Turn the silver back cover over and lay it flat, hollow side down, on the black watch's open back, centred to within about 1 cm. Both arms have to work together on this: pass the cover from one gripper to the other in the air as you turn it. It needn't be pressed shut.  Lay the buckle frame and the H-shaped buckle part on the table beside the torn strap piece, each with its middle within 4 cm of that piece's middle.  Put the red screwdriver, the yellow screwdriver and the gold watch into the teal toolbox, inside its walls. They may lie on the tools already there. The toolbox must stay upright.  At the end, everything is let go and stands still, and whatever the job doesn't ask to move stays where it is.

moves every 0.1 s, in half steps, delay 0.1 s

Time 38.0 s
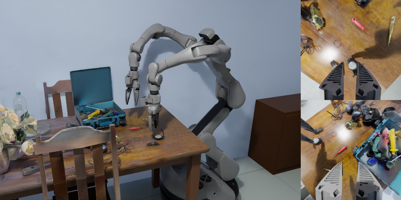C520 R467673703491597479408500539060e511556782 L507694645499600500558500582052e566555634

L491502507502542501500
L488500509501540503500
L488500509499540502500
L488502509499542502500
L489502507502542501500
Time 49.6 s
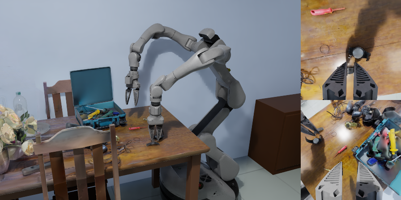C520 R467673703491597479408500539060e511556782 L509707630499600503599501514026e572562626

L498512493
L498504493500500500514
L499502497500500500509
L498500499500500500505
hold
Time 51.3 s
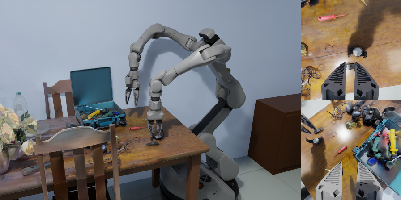C520 R467673703491597479408500539060e511556782 L508698630499600503599501513035e574557625

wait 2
L501502503500506500500
L499504504500512500500
L495506507498522499500
L495508507498530499500
L497510509500536500494
L497510509500536500494
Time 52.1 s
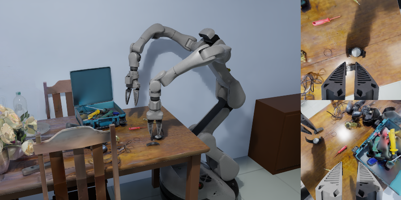C520 R467673703491597479408500539060e511556782 L508699631499600503600501497033e573558626

L497510509500536500495
L497512508500536500500
L499514508501524498500
L499514508500514500500
L498514506498510499500e496514499
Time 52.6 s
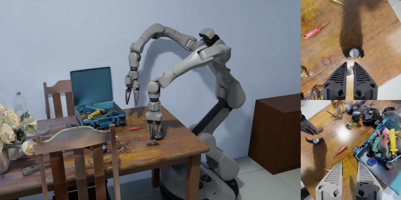C520 R467673703491597479408500539060e511556782 L508701633500600503596501472027e571559627

L495512507500508500500
L497514508500508500500
L496512505500508500500
L493508508499506502500
L492504506
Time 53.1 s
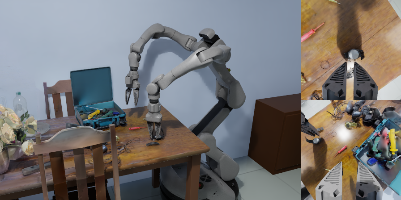C520 R467673703491597479408500539060e511556782 L508704634501600503594500466027e570562627

L494502504
L494502500
L494500500
L494500500
L494500500
L496500501
L497500501
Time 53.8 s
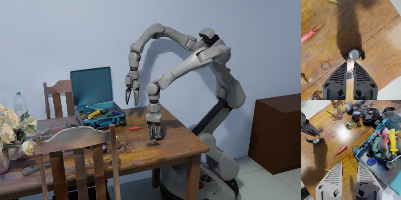C520 R467673703491597479408500539060e511556782 L507704635501600502594500466027e570562627

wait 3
L499504502
L499508502502498501500
L499510502
L498512499
L500512500
L502508501
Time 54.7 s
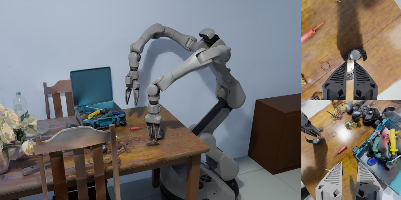C520 R467673703491597479408500539060e511556782 L507706635500600503594501466027e569563628

L502508501
L500510500
L500512500
L500508500
L500506500
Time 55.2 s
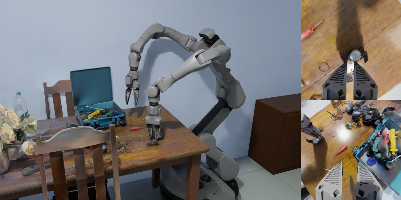C520 R467673703491597479408500539060e511556782 L507709635500600503594501466027e568565628

hold
hold
L500502500
L500504500
hold
L500504500
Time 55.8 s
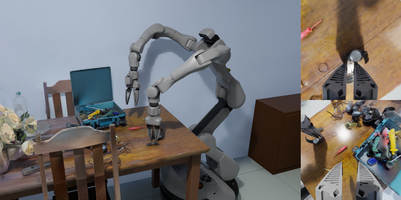C520 R467673703491597479408500539060e511556782 L507710635500600503594501466027e568565628

L500500500
hold
L502498501
hold
L503496499
L503496499
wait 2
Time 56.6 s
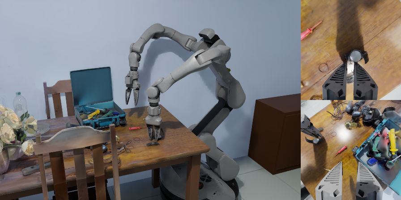C520 R467673703491597479408500539060e511556782 L507709635500600503594501466027e568565628

hold
hold
hold
hold
hold
L501502498
L501504498
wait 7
L499502502500500500481
L499506502500500500481
L499504502500500500494
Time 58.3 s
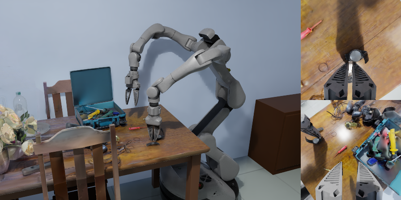C520 R467673703491597479408500539060e511556782 L507709635500600503594501466011e568565628

hold
L502502501
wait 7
L500490500
L501480498
L500464475500486500500
L500456453501472498500
L497468437498466499500
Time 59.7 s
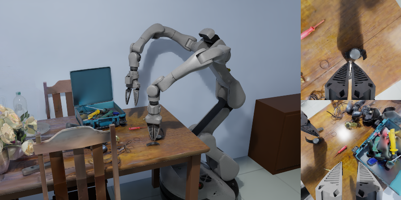C520 R467673703491597479408500539060e511556782 L507706632500600503596500471007e570563627

L494482439497470501500
L497490454500476500500
L498498463500484500500
L497504471500490500500
L499506478502494501500
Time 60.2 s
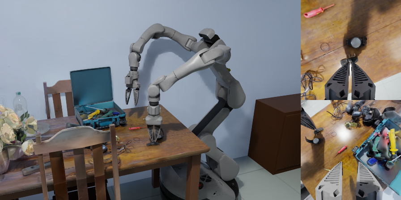C520 R467673703491597479408500539060e511556782 L507703620500600502600500491007e572563625

L500506483502494501500
L498504487
L496502492
L498502495502496501500
L498502495
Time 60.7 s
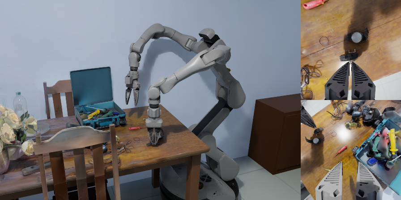C520 R467673703491597479408500539060e511556782 L507704615500600502600500494007e572565624

L496502492
L498502493502498501500
hold
hold
L496498505
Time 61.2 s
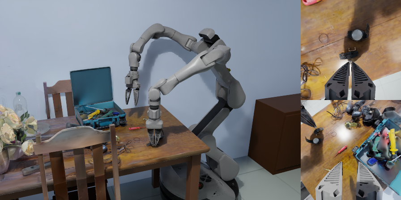C520 R467673703491597479408500539060e511556782 L507705613500600502600500496007e572566624

L496498505
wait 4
L500504500
L500508500
L500514500
L499520502
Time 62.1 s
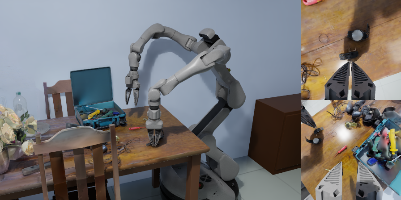C520 R467673703491597479408500539060e511556782 L507706613500600503600500496007e572567624

L496516505
L495512509
L494504506500500500512
L497502501498498499512
L498500499497498501507
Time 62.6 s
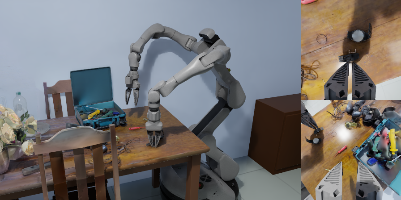C520 R467673703491597479408500539060e511556782 L507709614500600503600500496015e571569625

hold
hold
L498500495
L499456491
L500410489
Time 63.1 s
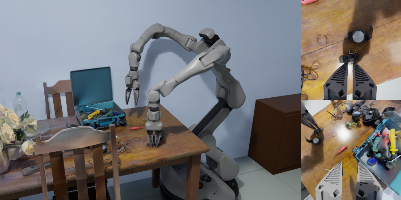C520 R467673703491597479408500539060e511556782 L507708615500600503600500497018e571568625

L496428492
L498472495
L504498499
L504500499
L504500499
L504502501
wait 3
R506504500498492499500
R513508500498486499500
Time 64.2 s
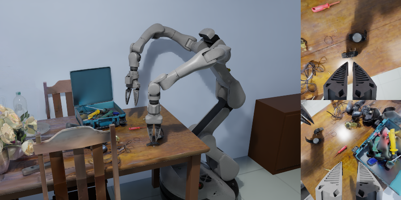C520 R467673703491597479408500538060e511556782 L506698614499600502600501497018e574562624

R523516502498474499500
R529520502497466501500
R535522502496464499496
R535522502496462499500
R534524501498462499495
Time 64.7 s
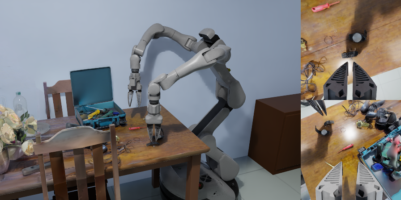C520 R473678704497597475401500513058e511556786 L506698614499600502600501497018e574562624

R536524500498462499500
R536524500496464499500
R538524501497464497500
R537526503499462497500
R537526503499462497500
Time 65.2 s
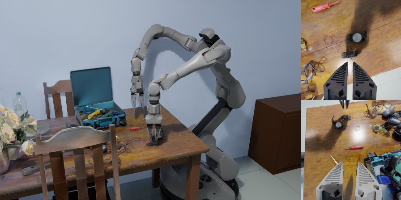C520 R481683704505596474402500479054e510557788 L506698614499600502600501497018e574562624

R540528501497462497494
R540528501496462499494
R539528503498462499500
R539526503499462497500
R537524503499462497500
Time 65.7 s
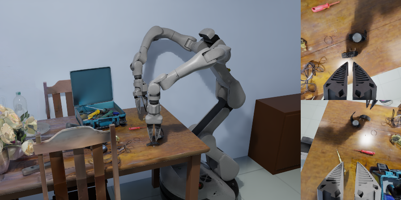C520 R490689705514596476415500447048e510560788 L507698614499600502600501497018e574562624

R533524503499462497500
R533524503499462497495
R531524502498462499495
R535526504498478499500
R535524504499492497500
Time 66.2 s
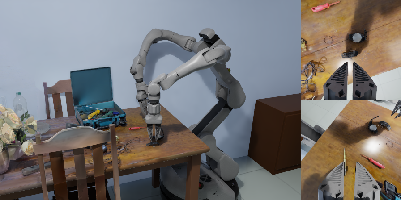C520 R497694705522596480436499423043e509564785 L507698614499600502600501497018e574562624

R530522504
R524518504
R520516505
R515514505
R511512504
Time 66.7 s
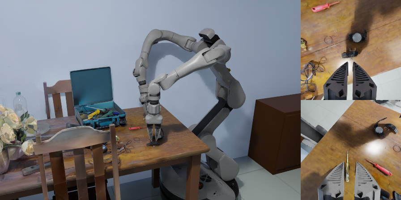C520 R503698705524595480438499422043e509565785 L507698614499600502600501497018e574562624

R511512504
R511510506
R511510506
R509510503
R505508504
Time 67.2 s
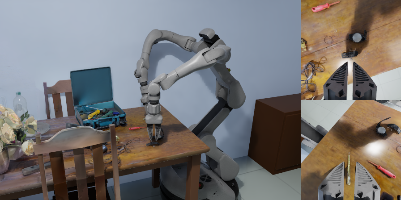C520 R506700706524595480438499422043e509565785 L507698614499600502600501497018e574562624

R503506503
R501504503
R501504503
R501502503
R501502503
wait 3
R494504506500498500500
R487506512
R476510521
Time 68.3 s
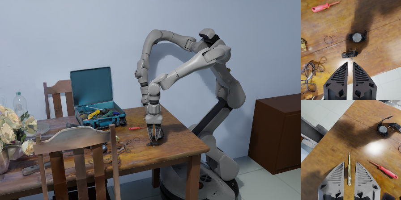C520 R506701707523595481438499421043e508566785 L507698614499600502600501497018e574562624

R467512528500498500500
R470524523
R479534516
R492532510
R499524504
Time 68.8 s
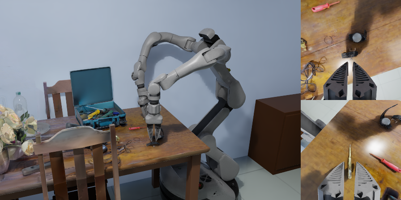C520 R500707712524595481439500421043e508570787 L507698614499600502600501497018e574562624

R499510497500498500460
R499502497500498500460
R501500498500498500477
R500498500500500500490
R500498500500500500490
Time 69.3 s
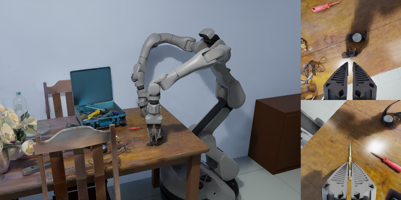C520 R500709712524595481439500421011e508572787 L507698614499600502600501497018e574562624

R499498497500500500490
R501454498
R500408500
R492428497
R491470495
R499494497
R499496497
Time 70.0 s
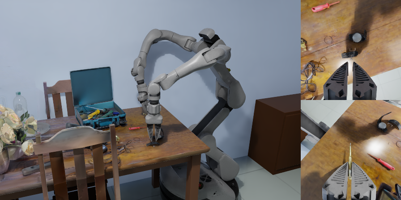C520 R500698713524595482440500420011e509565789 L507698614499600502600501497018e574562624

R499496497
R499496497
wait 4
R493490502499508502490
R484482503499514502490
R468466506499526502490
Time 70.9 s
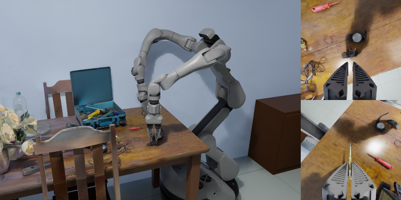C520 R499696712523595481437500423011e509563790 L507698614499600502600501497018e574562624

R459456509499536504490
R454452511499540504490
R454452511499540504490
R451456512499540504490
R450458514501540504490
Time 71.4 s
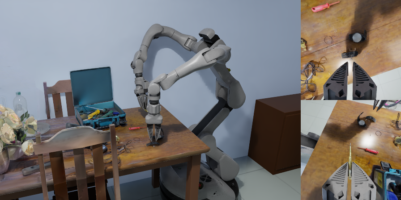C520 R490686713514595473416498446011e511556797 L507698614499600502600501497018e574562624

R448464515500540506490
R447468513498538506490
R445474512499538504490
R440480513499538504490
R436488513499540504490
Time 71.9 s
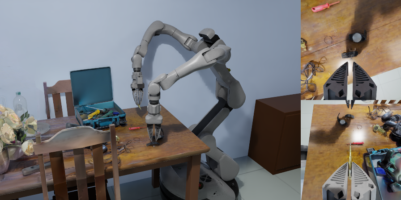C520 R478678716502595470402495479011e514552801 L507698614499600502600501497018e574562624

R433492515499540504490
R433496515501538504490
R435502517501538504490
R436504518501540504490
R438506518499540502490
